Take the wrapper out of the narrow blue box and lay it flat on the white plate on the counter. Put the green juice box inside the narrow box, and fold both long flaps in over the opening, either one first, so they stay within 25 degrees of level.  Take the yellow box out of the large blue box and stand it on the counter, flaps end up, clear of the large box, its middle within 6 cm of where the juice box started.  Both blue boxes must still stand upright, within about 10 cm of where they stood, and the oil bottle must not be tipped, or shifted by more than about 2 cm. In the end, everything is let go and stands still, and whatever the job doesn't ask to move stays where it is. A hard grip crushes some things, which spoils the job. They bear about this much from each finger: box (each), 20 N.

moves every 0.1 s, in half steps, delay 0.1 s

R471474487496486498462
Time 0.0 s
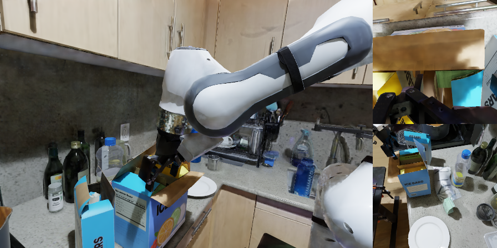C509 R483563363486597522439509421088e601469309

R442446473494470494462
R416424462490458493465
R402414459488452489475
R404426464486450488485
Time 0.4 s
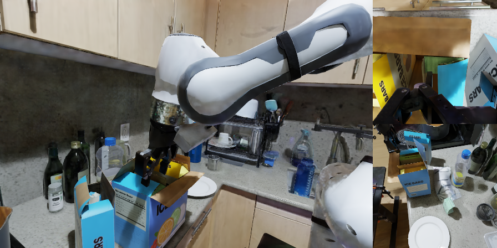C509 R476556359484597520450509414060e599468311

R407438470485448485495
R414454474487448486500
R419460477487448486500
R425468480489448487500
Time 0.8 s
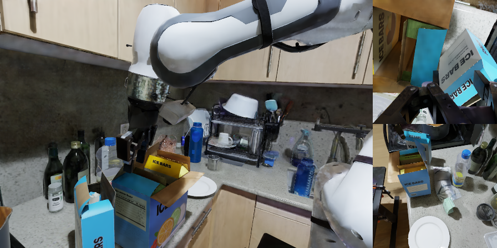C509 R465547355485598512473508404050e590465317

R429470480490446485500
R434476483491446486500
R436478484491446486500
R440482486492448489500
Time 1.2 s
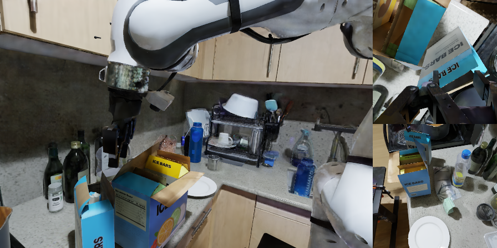C509 R456543352489599506499506400050e581464323

R441484487492448489500
R445486488495446488500
R447488489495448488500
R458490493496462491500
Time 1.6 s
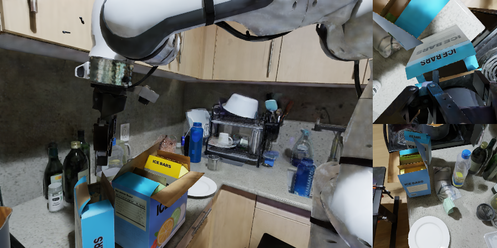C509 R449542350493600502525504403050e572464327

R462492498498464492500
R466492500499466493500
R469492499499466493500
R476490503501474494500
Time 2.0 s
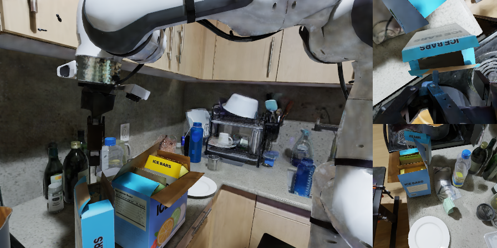C509 R444542348496600499542501409050e566465330

R478492504503476495500
R478492504503474495500
R476494503503472495500
R476494503503472495500
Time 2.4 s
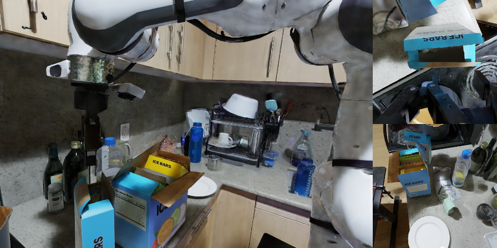C509 R442542348498600499552500415050e562466331

R479494505503480495500
R486492506503488495500
R490490506502492496500
R493490505504494497500
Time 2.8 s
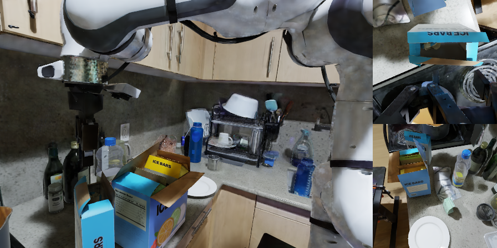C509 R440543348499600499559500419050e560467332

R494490503
R495490504
R495492502
R496496503
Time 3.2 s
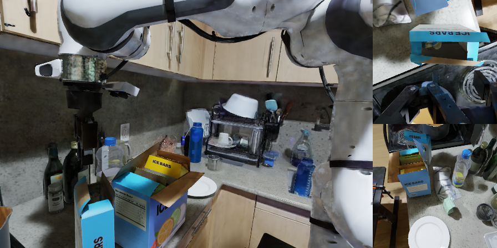C509 R440542348500600500560500420050e559467332

R496498503
hold
hold
hold
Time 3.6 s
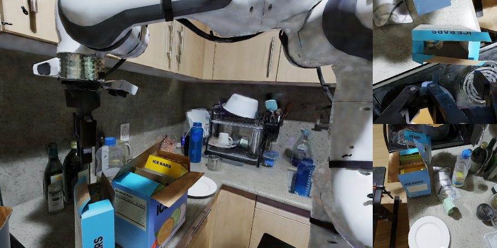C509 R439542348500600500561500421050e558468333

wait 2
R510522507
R516544513499502502500
R523566521499504502500
R526580528
R530574532
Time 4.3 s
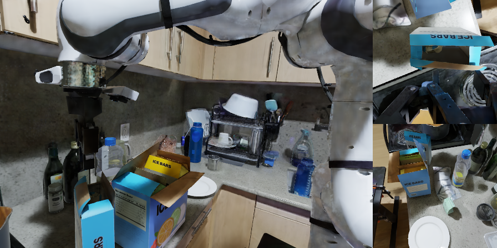C509 R440547349502600500560499420050e558468333

R535564532500504504500
R538548532500504504500
R541536529499504506500
R544528528501502507500
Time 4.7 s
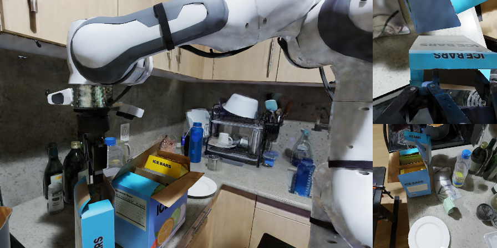C509 R444556353504600500560498420050e558467334

R547526527500502509500
R538516518500502509500
R528510511498502508500
R506514494498502508500
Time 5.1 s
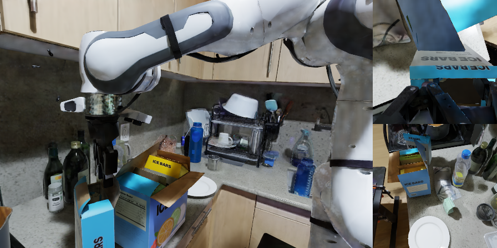C509 R448560357503600501560499420050e561467333

R485520481498504508500
R470522472498504508500
R458522464497504505500
R448512461497506505500
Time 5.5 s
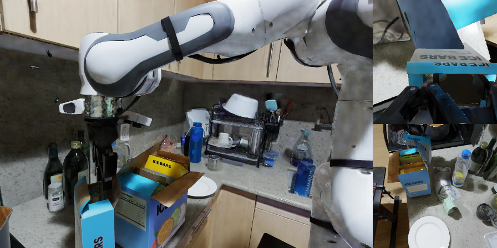C509 R447561356502600501561499421050e561467333

R441502462497506505500
R439494465500506504500
R440492468500506504500
R457494479499506502500
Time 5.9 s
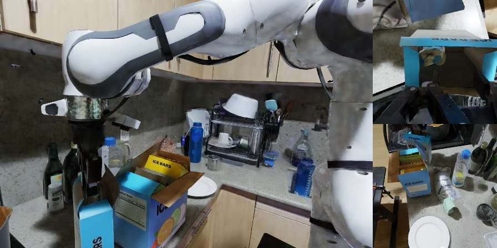C509 R441562350501600500561499421050e557468334

R474498488500506500500
R508508511500508500500
R532516529500508500500
R542530532500506500500
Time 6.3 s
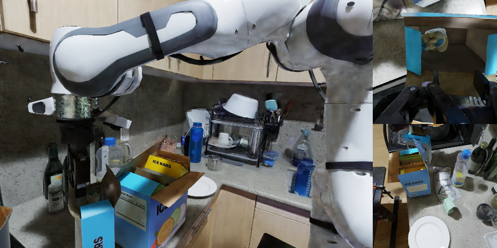C509 R436561347500600500561500421050e553469335

R547544530
R540554519
R532558508502504505500
R525542504501504507500
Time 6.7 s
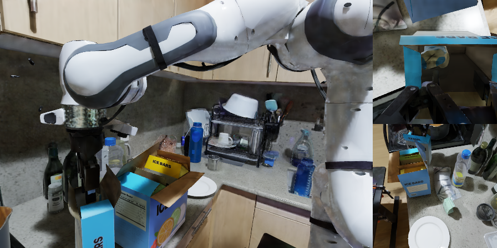C509 R440568350503600500560498420050e554469335

R518524505501502507500
R519498499501504507500
R523478492501504507500
R527466483501504507500
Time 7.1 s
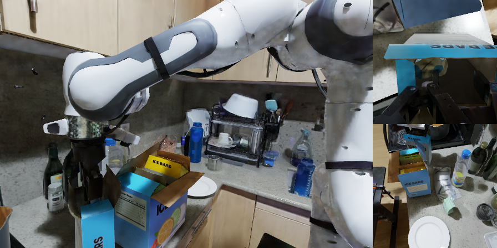C509 R442572350503600500560498420050e554469335

R532462474500504504500
R540464465
R544470460
R548476458498506504500
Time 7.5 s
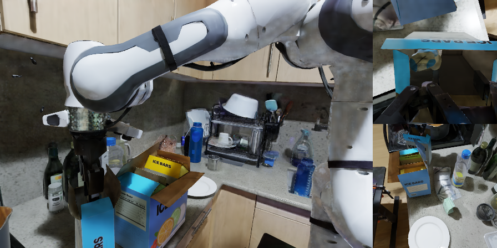C509 R443567348501600501561500421050e557468333

R549480456498506504500
R543488466499508502500
R535494478497508501500
R516502504497508501500
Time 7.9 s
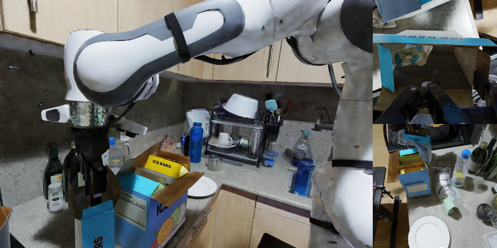C509 R447563343501600501562501421050e562466331

R498508524497508501500
R485512540497508501500
R474516552497508501500
R467524553496506503500
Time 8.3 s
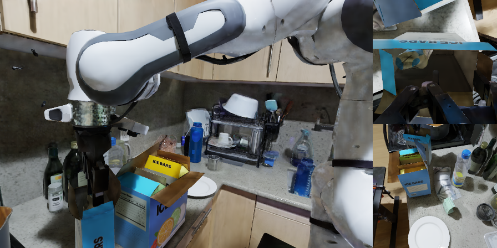C509 R447563345501600501560500420050e562466331

R465532552
R468540542
R473546533
R479536523
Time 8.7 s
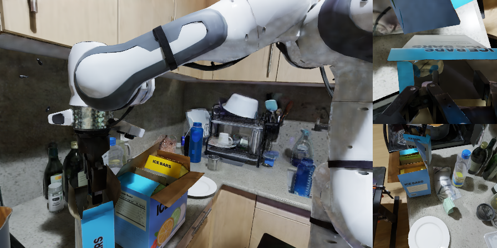C509 R443568351502600500559499419050e557468334

R484522517
R483498518
R481482526
R478472532
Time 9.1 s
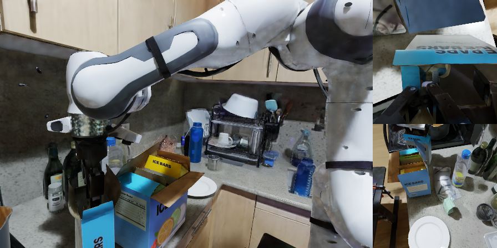C509 R442571352502600500559499419050e554469335

R481472535
R482474538
R482478538
R479480539
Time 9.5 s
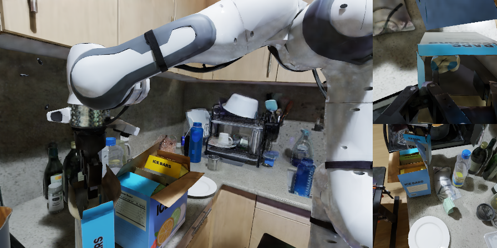C509 R439566355500600500559500419050e554469336

R479484539
R483490532
R489496524
R494500515
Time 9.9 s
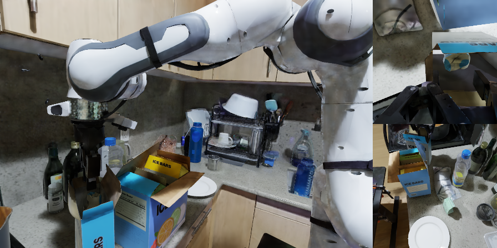C509 R436563359500600500559500419050e552470337

R504500505507500504506
R512498499511500508506
R515496492515502510500
R521496486517502514500
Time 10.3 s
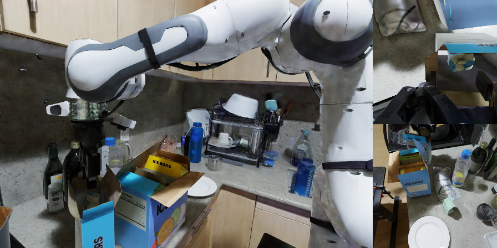C509 R435563361499600503560502420056e551470337

R526496482518504517500
R528494481517504518500
R529496484514506517500
R526496489511506513500
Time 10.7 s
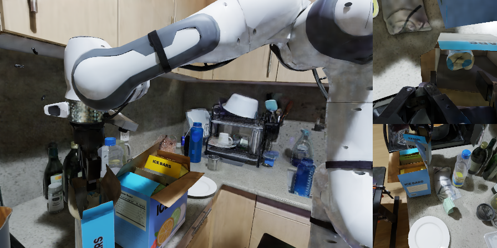C509 R436563359494599510561511421056e555469335

R522498494507506508500
R516500495505506507500
R511502497502506508500
R511502497502504508500
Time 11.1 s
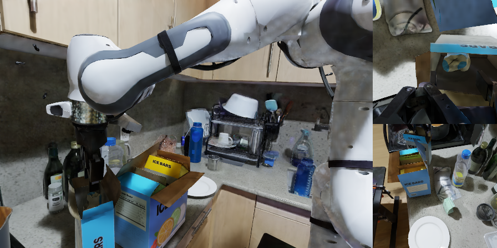C509 R438562358493599513560515421056e558468333

R511502497502504505500
R510500499
R507498499
hold
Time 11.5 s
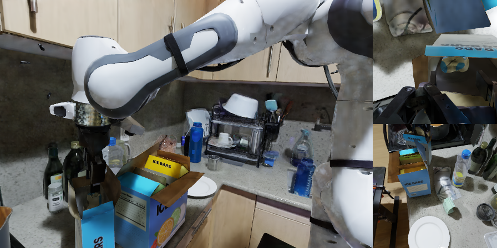C509 R439563358490598514558517420056e560467332

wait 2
R496502500
R496502500
R496502500
R496502500
R496502500
R496502500
R496502500
R496502500
R495502502
R495500502
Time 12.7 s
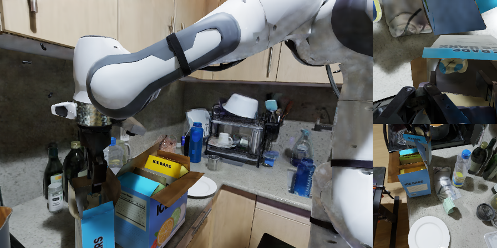C509 R440563358490598514558518420056e561467332

R495498502
R496498503
hold
hold
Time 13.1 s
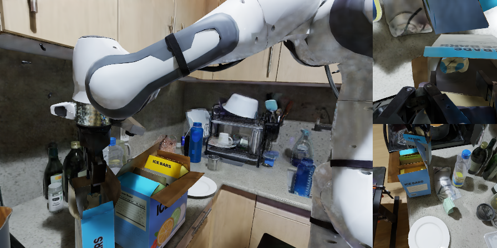C509 R439563358490598514558518420056e561467332

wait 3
R500522500
R499544502502500501500
R499564502
R499578502504500502500
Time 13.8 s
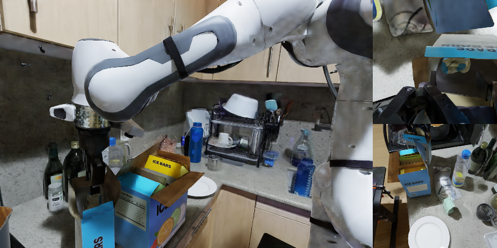C509 R438565358490598514558518421056e559467333

R506576497
R511570492
R516560488
R517554484
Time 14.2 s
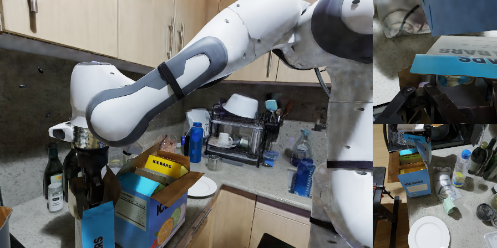C509 R438575358490598515559518421056e556468334

R516536488
R514520491
R511508497
R511502501
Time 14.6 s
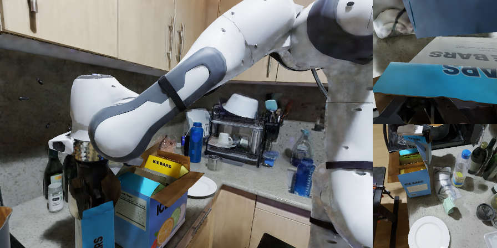C509 R439581356489598515559519421056e554469335

R511502501501502503460
R511500501502502501460
R511498501502500501460
R508496502500500500460
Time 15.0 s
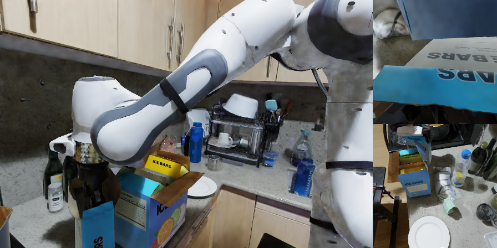C509 R439582356489598516558519421041e555469335

R506498501500500500462
R504500502500500500463
R501500503500500500464
hold
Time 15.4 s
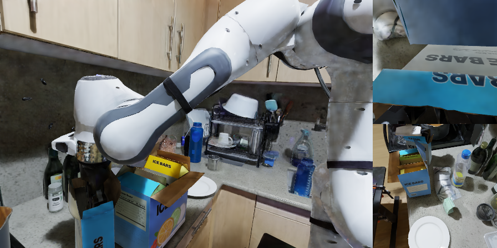C509 R440582356488598516558520421037e556468334

hold
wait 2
R501476498
R504450493
R508418486498500499466
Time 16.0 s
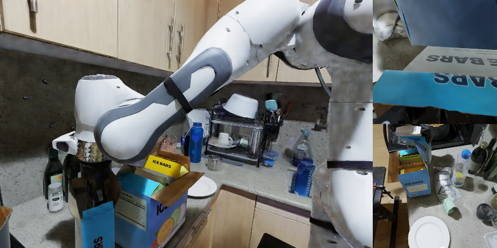C509 R440581356488598516557520421034e557468334

R514390478499500497468
R516364470497498496468
R519348465497496496468
R520342463
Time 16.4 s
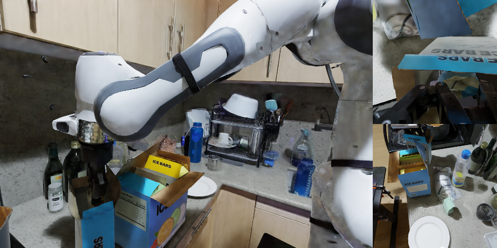C509 R441570356488598518556522420032e561466331

R521344461496496498490
R519346460495496497490
R517348459495496497490
R517350457494494494490
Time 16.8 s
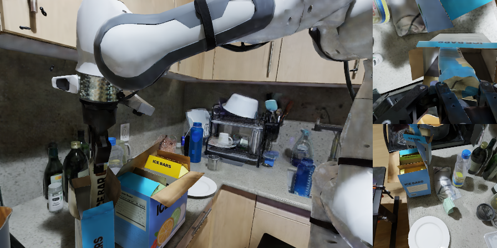C509 R444545353487597519555523420032e571465327

R515350456494494494490
R515350456493494496490
R513348455493494496490
R509392462493494496490
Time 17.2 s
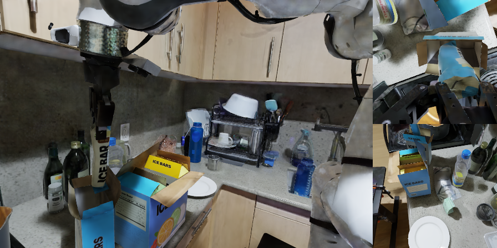C509 R447524350487597519555523420032e575464325

R504434468493494496490
R499472472491492495490
R497490476492492493490
R497494476492492493490
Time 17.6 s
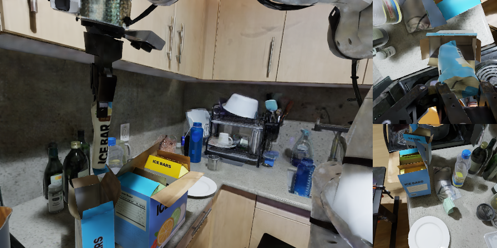C509 R448514348487597519555524420032e576464324

R496492478492494493490
R494492481493494496490
R493492487
R497496494
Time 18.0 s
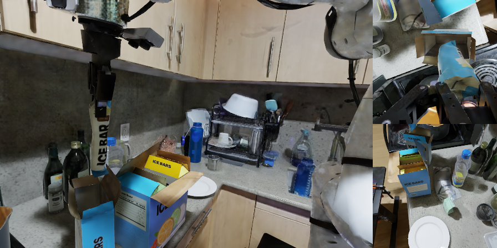C509 R448514346488598516557520421032e575464325

hold
hold
hold
hold
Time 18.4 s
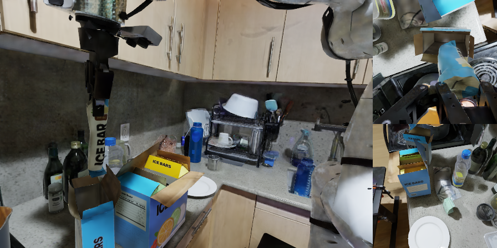C509 R448513345489598515558519421032e574464325

hold
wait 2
R495478534489500512490
R486458568479498523490
R485446594474498531490
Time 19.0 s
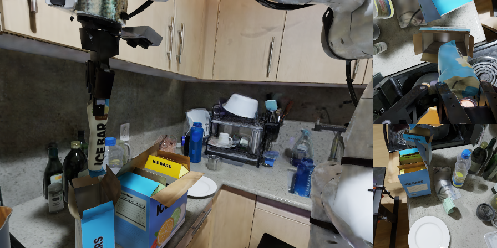C509 R447512346487598512558517420032e574464326

R486444606475500534490
R490452595478502532490
R496466587479506530490
R502476585481508531490
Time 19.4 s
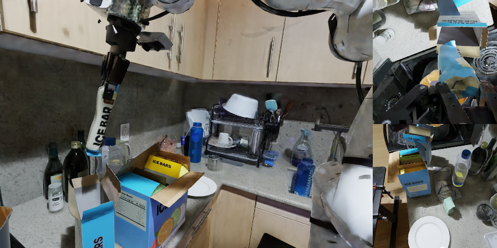C509 R446505361473596498556514418032e577464328

R507482583482510529490
R523496588485516528490
R534508589486520526490
R542516586487524525490
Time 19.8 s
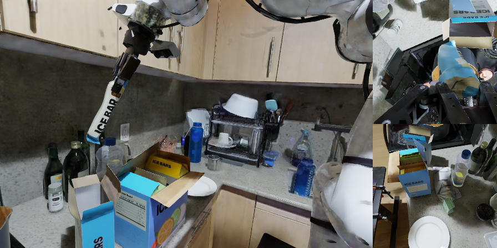C509 R447501374460591489550511414032e579464330

R534516559492518519490
R541522554496520516490
R547528552496524516490
R555536562495528518490
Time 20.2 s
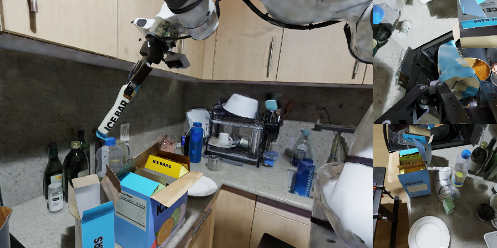C509 R452503384452587488540509409032e584464329

R549532549497522514490
R554536552497524514490
R556538553497526514490
R563544561499530515490
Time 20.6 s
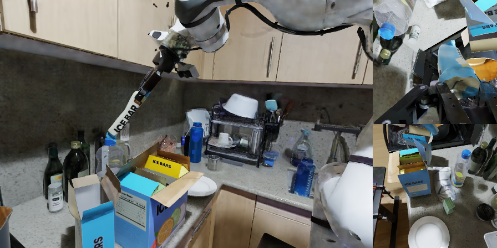C509 R458507393445583490529508405032e589464327

R554536547501524512490
R556536548501524512490
R557536551500526513490
R563542561500530516490
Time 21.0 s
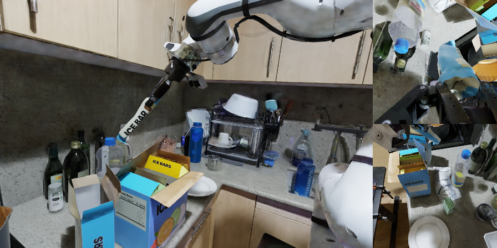C509 R465512401440580495518507402032e594465325

R553536549501524512490
R558538549502526513490
R558538552502528513490
R565542560501530514490
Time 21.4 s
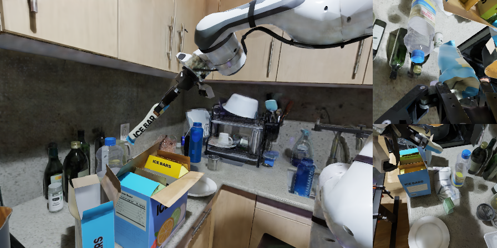C509 R471517409435576501505505400032e597466323

R557534546503524511490
R558536549503524511490
R558536552504528514490
R565540560503530515490
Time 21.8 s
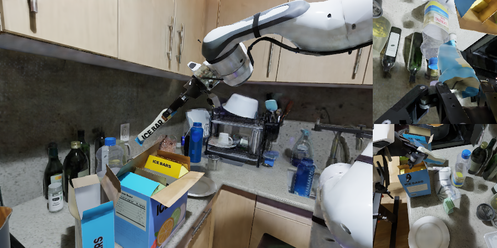C509 R478521417432572508492504400032e600466322

R557536546503524511490
R559538547504524509490
R561538551506524510490
R566544558507528513490
